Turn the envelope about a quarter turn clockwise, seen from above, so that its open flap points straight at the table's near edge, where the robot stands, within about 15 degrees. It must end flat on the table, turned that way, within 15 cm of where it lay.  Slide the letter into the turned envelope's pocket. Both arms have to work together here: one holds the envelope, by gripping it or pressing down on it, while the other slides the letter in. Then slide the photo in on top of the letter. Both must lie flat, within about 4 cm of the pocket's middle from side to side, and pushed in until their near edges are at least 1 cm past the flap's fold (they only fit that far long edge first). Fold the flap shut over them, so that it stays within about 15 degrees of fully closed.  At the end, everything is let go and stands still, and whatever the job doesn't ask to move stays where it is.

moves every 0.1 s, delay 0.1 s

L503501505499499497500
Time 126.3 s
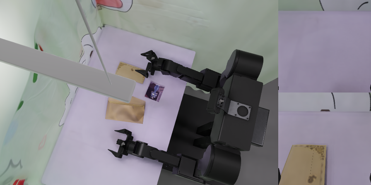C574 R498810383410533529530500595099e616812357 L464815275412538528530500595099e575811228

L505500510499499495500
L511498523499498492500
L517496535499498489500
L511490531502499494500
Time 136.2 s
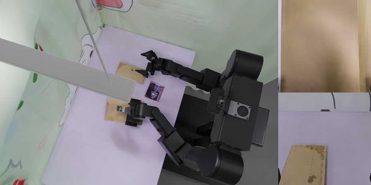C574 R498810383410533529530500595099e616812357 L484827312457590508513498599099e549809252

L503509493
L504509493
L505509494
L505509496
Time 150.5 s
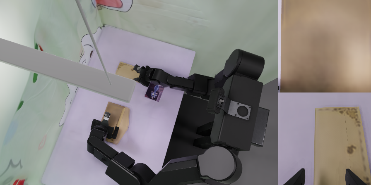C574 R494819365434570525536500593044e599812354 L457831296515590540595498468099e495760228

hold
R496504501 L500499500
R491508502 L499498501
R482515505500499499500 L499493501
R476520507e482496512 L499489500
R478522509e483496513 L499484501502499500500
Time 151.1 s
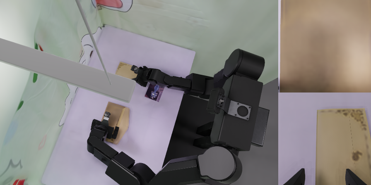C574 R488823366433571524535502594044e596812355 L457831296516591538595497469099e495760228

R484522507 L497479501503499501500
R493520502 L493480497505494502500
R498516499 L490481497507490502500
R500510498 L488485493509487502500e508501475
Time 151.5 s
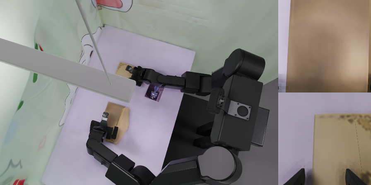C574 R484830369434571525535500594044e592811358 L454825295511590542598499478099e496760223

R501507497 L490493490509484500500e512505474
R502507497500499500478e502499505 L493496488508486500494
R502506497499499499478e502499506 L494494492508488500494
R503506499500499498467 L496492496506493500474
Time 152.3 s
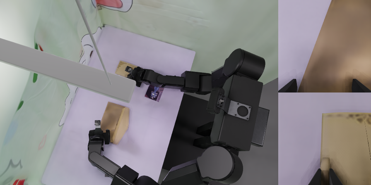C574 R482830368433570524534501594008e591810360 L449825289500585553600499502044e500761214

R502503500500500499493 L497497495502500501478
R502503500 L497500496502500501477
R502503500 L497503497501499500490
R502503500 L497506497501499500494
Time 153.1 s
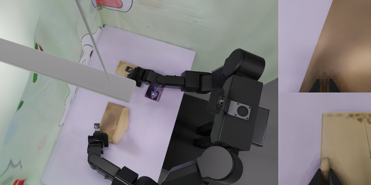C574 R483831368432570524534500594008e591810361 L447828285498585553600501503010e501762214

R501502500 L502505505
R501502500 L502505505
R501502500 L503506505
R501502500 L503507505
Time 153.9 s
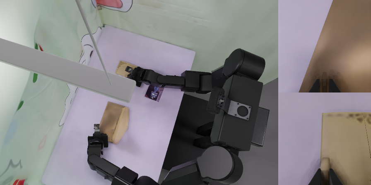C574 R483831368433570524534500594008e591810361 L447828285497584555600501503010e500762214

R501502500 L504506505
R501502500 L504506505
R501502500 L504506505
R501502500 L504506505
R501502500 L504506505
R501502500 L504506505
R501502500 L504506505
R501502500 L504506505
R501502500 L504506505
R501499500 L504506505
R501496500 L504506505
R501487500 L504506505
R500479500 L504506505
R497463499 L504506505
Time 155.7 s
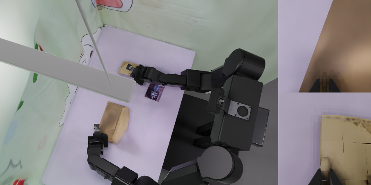C574 R487818367440576524535498594008e589809362 L447828285497584555600501503010e500762214

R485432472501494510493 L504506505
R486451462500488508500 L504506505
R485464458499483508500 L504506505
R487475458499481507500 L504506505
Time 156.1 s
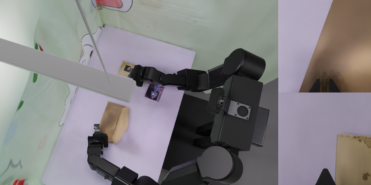C574 R484806356435575515522499598000e583808363 L447828285497584555600501503010e500762214

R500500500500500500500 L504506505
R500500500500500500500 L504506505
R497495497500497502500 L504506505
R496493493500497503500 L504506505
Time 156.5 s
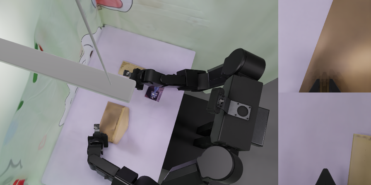C574 R484808352436576510516500599000e583808363 L447828285497584555600501503010e500762214

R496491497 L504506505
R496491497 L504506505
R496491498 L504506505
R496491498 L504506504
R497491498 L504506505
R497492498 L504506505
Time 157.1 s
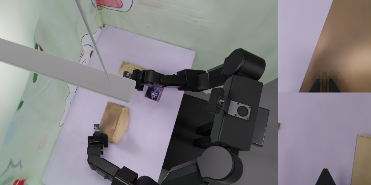C574 R484808352435576510515499599000e583808363 L447828285497584555600501503010e500762214

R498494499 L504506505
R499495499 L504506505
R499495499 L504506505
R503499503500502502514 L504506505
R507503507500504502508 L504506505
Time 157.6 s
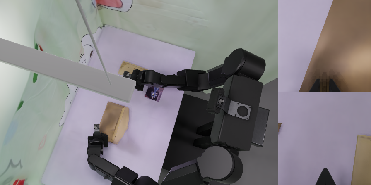C574 R484807352434574510515499599001e584808363 L447828285497584555600501503010e500762214

R517512514500507502521 L504506505
R524521519500509502513 L504506505
R522520518500508500509 L504506505
R517514517500507500517 L504506505
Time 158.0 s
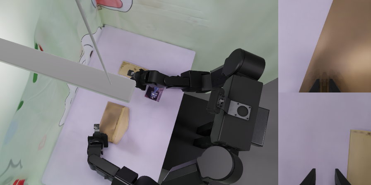C574 R490812356433573516523500597021e591810361 L447828285497584555600501503010e500762214

R513508515500507502517 L504506505
R514509515501506501509 L504506505
R515513512500505500500 L504506505
R512510512501505500500 L504506505
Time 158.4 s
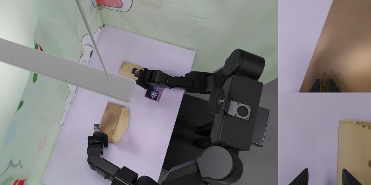C574 R493814359432570520529501596037e596811360 L447828285497584555600501503010e500762214

R508506510501504500500 L504506505
R507505509500503500507 L504506505
R508506509500503500507 L504506505
R510507510500503500505 L504506505
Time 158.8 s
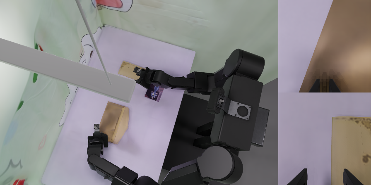C574 R494815361431569523533501595043e599811360 L447828285497584555600501503010e500762214

R510508509500503499500 L504506505
R509506509500503499500 L504506505
R506504506 L504506505
R505503506 L504506505
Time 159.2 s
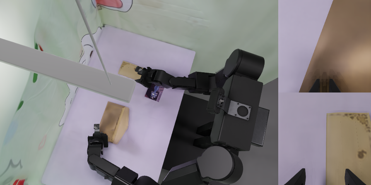C574 R496817362432569524534501594043e601811360 L447828285497584555600501503010e500762214

R504503505 L504506505
R504502505 L504506505
R504503505 L504506505
R504503505 L504506505
R504502504 L504506505
R502501502 L504506505
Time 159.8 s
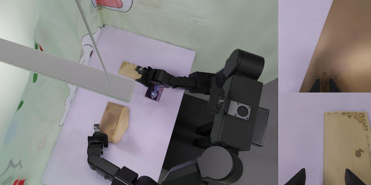C574 R497817364432569525535501594043e601811360 L447828285497584555600501503010e500762214

L504506504
L504506505
L504506505
L504506505
L504506505
R495504503 L504506505
R491507505 L504506505
R484515507 L504506505
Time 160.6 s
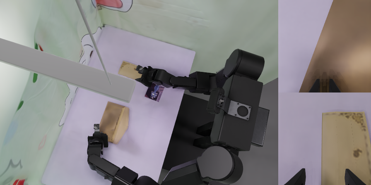C574 R496817364432569525536502593043e601811360 L447828285497584555600501503010e500762214

R479520509 L504506504
R479518510 L504506505
R484517507 L504506505
R488516504 L504506505
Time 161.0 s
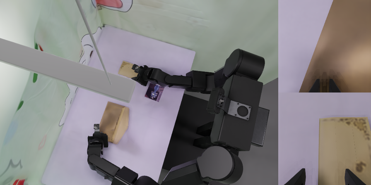C574 R490822368432568526536501593043e597811361 L447828285497584555600501503010e500762214

R490515503 L504506505
R490512502 L504506505
R492507501 L504506504
R494507499 L504506505
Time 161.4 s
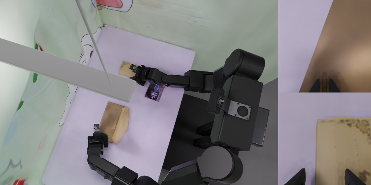C574 R488826369432569526537501593043e596810362 L447828285497584555600501503010e500762214

R496509498 L504506505
R496512498 L504506505
R497512498 L504506505
R498511498 L504506505
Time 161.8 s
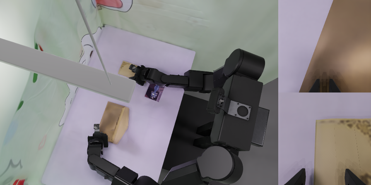C574 R487828370432569526536501593043e595810362 L447828285497584555600501503010e500762214

R498508497499499499479 L504506505
R498507497499499499479 L504506504
R498506497499499499489 L504506505
R499506497 L504506505
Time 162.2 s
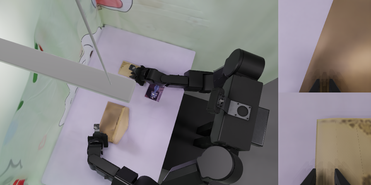C574 R487828369431568525536501593021e595810362 L447828285497584555600501503010e500762214

R499506498 L504506504
R499506498 L504506504
R499505498500500499479 L504506504
R499503498500500499479 L504506505
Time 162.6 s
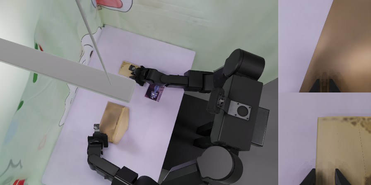C574 R487830369432569525536501593009e595810362 L447828285497584555600501503010e500762214

R499501499500500499492 L504506504
R499499500500500500494 L504506505
R499498500500500500494 L504506504
R499499500500500500494 L504506504
R498498500 L504506505
L504506505
L504506504
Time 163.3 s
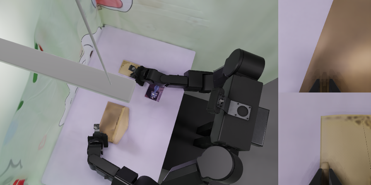C574 R487830369432569525536501593007e595810362 L447828285497584555600501503010e500762214

L504506504
L504506504
L504506505
L504506504
L504506505
L504506505
L504506504
L504506504
L504506505
L504506505
L504506504
L505506505
R500498500500500500514 L504506505
R499496499500500500514 L504506505
R499493499500500500532 L504506504
R499491500500500501522 L504506504
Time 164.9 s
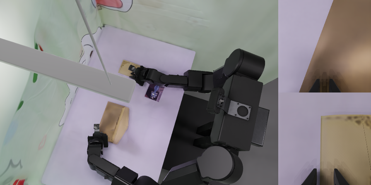C574 R487830369433570525536501593028e595810362 L447828285497584555600501503010e500762214

R500488502501500502516 L504506504
R502485503501500502505 L504506504
R503479502 L504506505
R504477502 L505506505
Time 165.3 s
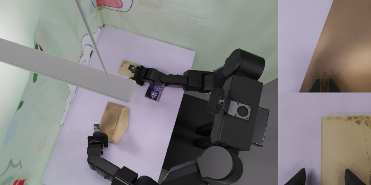C574 R487828369434571524535501594043e595810362 L447828285497584555600501503010e500762214

R503483503 L504506504
R502489504 L505506505
R502494503 L504506504
R502494503 L504506504
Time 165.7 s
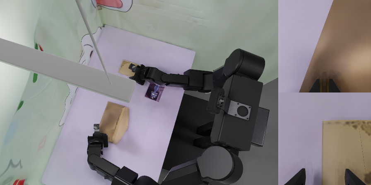C574 R487825369433570524535502594043e595810363 L447828285497584555600501503010e500762214

R502494503 L504506504
R502494503 L504506504
R502496502 L505506505
R502498501 L505506504
L505506505
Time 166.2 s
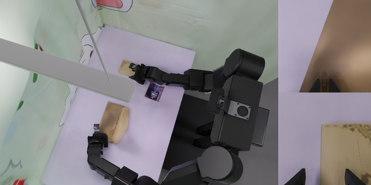C574 R487823370432569525535501594043e595810363 L447828285497584555600501503010e500762214

L504506505
L505506505
L505506505
L505506505
R501506501499500499500 L504506505
R502512503499500498500 L504506504
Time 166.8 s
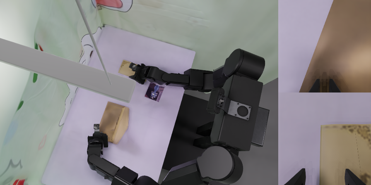C574 R488822370432568525535501594043e595810363 L447828285497584555600501503010e500762214

R503517503499500497500 L504506504
R503521502499500496500 L505506505
R503523501499500496500 L505506505
R503520500498500496500 L505506505
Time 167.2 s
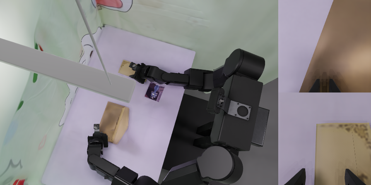C574 R488825371432569526536500593043e595810364 L447828285497584555600501503010e500762214

R504518500498500497500 L505506505
R503518499 L505506504
R503519499499500497500 L505506505
R503518498499500497500 L505506505
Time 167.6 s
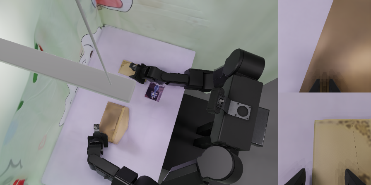C574 R488828372433569526536500593043e596810364 L447828285497584555600501503010e500762214

R502515498 L505506504
R503513497498500497479 L505506505
R503512497498500497479 L505506504
R502511497498500498489 L505506505
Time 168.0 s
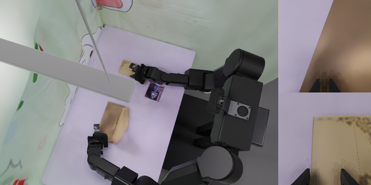C574 R488829372433569526536500593020e596810363 L447828285497584555600501503010e500762214

R502510497 L505506505
R502511497 L505506504
R502510497 L505506505
R502508497499500498480 L505506505
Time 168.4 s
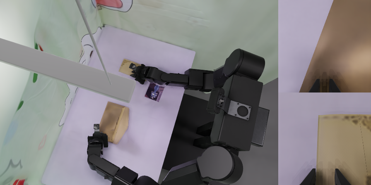C574 R488830372433570526536500593021e596810363 L447828285497584555600501503010e500762214

R501505498499500499480 L505506505
R502506498499500499491 L505506504
R502505499500500499493 L505506504
R502504499500500499493 L505506505
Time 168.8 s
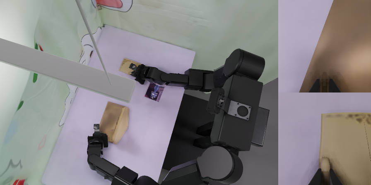C574 R488831372433570525536500593008e596810363 L447828285497584555600501503010e500762214

R502504499500499499493 L505506504
R502504499 L505506504
R502504499 L505506505
R501504498 L505506504
R501504498 L505506505
R501504499 L505506505
R502503499 L505506505
R501503499 L505506505
R502503500 L505506504
R502503500 L505506505
R501503499 L505506505
R501503499 L505506505
R501503500 L505506504
R502503500 L505506505
R501503500 L505506504
R501503499 L505506505
R502502500 L505506504
R501500500 L505506505
R501495500 L505506505
R501491500 L505506505
R501483501 L505506505
R500476502 L505506505
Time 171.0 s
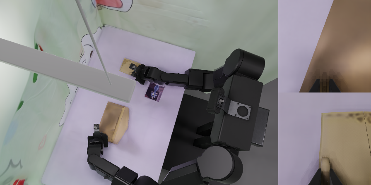C574 R489830371435572524536501593008e596810363 L447828285497584555600501503010e500762214

R497467504502501503493 L505506504
R495459506502500504493 L505506504
R491448506503500507493 L505506504
R489441508503500508493 L505506505
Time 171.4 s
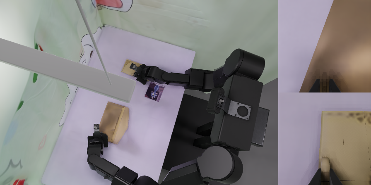C574 R492828370440577522535501594008e595810364 L447828285497584555600501503010e500762214

R486434503503500509493 L505506505
R486433500504500510493 L505506505
R487436489503498510493 L505506504
R487440480503497509493 L505506505
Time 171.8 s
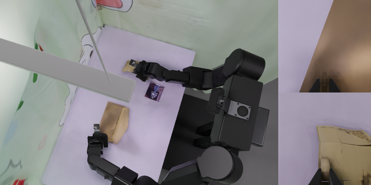C574 R491813369440577523535499594008e591809365 L447828285497584555600501503010e500762214

R485449471502491509493 L505506504
R482457461500485509493 L505506504
R485468461500482508493 L505506504
R485471461500481508493 L505506504
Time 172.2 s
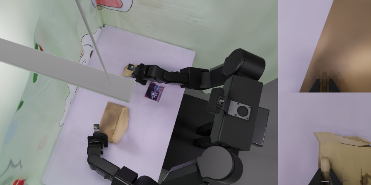C574 R488808357436576512519500598008e587808365 L447828285497584555600501503010e500762214

R488472476501488508493 L505506505
R487472477501488508493 L505506505
R486473468501484508493 L505506504
R487475476502488507493 L505506505
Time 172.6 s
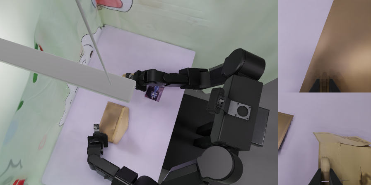C574 R486806344434575496497502600008e584807366 L447828285497584555600501503010e500762214

R488477476501488506493 L505506505
R486479470500484506493 L505506504
R487481477501488506493 L505506504
R488481479501488505493 L505506505
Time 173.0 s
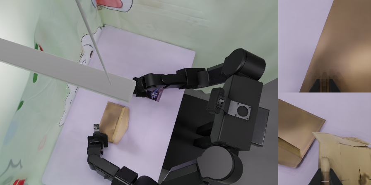C574 R484805333435574483478503598008e580806367 L447828285497584555600501503010e500762214

R488482471501482505493 L505506505
R486481471502480506493 L505506505
R487482477501481505493 L505506504
R489484480502481505493e475482522 L505506505
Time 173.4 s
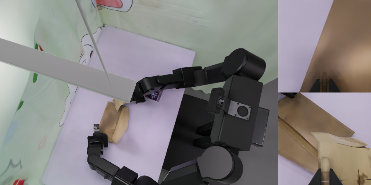C574 R482804321441573466455505589008e574803370 L447828285497584555600501503010e500762214

R489486481502482505493e473480522 L505506504
R489486481503481505493 L505506504
R489486480502481504493 L505506505
R489487479502481504493 L505506504
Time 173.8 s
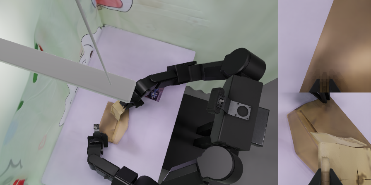C574 R481803311452572450431505573008e566797374 L447828285497584555600501503010e500762214

R489487479501481505493 L505506504
R489487476501481504493 L505506504
R489487477501481504493 L505506504
R488485473500481504493 L505506505
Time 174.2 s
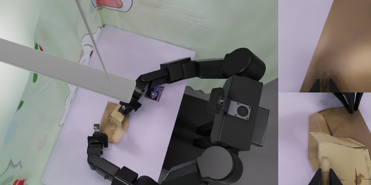C574 R480804303467572439414504551008e557791376 L447828285497584555600501503010e500762214

R489486472501481504493 L505506505
R490496479501486504493 L505506505
R491503486501491503493 L505506504
R497512493501496502493 L505506504
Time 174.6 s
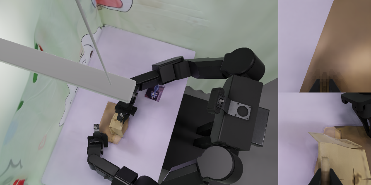C574 R478806295480570432405504532008e549785373 L447828285497584555600501503010e500762214

R500515495501499503493 L505506504
R509511492501499504493 L505506504
R519514490501498503493 L505506504
R523511488500497504493 L505506504
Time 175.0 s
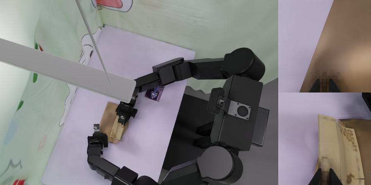C574 R482817293481572433405505532008e551788372 L447828285497584555600501503010e500762214

R521503487500497505493 L505506505
R510494494500498506493 L505506505
R507495496500499506493 L505506505
R506497497501499506493 L505506505
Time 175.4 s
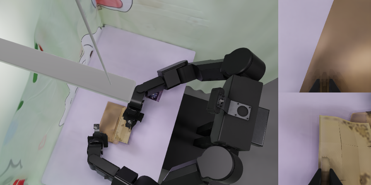C574 R488822290481571433405504532008e556793371 L447828285497584555600501503010e500762214

R509499495500498505493 L505506504
R507499496500498505493 L505506504
R502496498500498505493 L505506504
R500494498500499505493 L505506505
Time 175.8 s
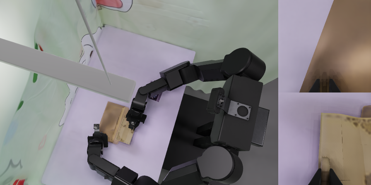C574 R492827289481571432405505532008e559795371 L447828285497584555600501503010e500762214

R499495499501499505493 L505506505
R501495498501498505493 L505506505
R500495499501499505493 L505506505
R499495500500499504493 L505506504
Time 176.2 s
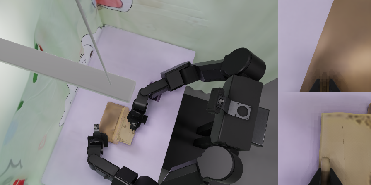C574 R494829288480571432405504532008e561796370 L447828285497584555600501503010e500762214

R499494500500499504493 L505506504
R496492501501499504493 L505506504
R496491501501499504493 L505506505
R496490501501499504493 L505506505
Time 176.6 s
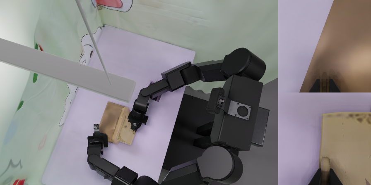C574 R494830288480571432405504532008e561796370 L447828285497584555600501503010e500762214

R496490501501499504493 L505506504
R496490500500499505493 L505506505
R496490500500499505493 L505506504
R497491501501499504493 L505506504
R497491499500499503493 L505506505
R497493499 L505506504
